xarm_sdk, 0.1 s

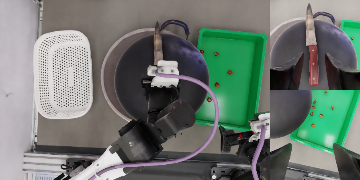R 231 -216 262, 74 16 -65, 22 -98 1, 86. L 372 0 281, 88 -2 -47, -3 -100 0, 44. Camera 301 3 857, 4 12 -99, 2 -99 -12
right.set_servo_cartesian([231.2, -216.5, 262.4, 179.1, -49.5, 13.2])
right.set_gripper_position(840)
left.set_servo_cartesian([372.0, -0.5, 280.6, -179.7, -62.2, -1.9])
left.set_gripper_position(431)

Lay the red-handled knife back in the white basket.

right.set_servo_cartesian([229.5, -215.5, 261.4, 179.7, -49.1, 12.9])
right.set_gripper_position(848)
left.set_servo_cartesian([381.7, 3.7, 276.8, -178.2, -63.6, -0.7])
left.set_gripper_position(428)
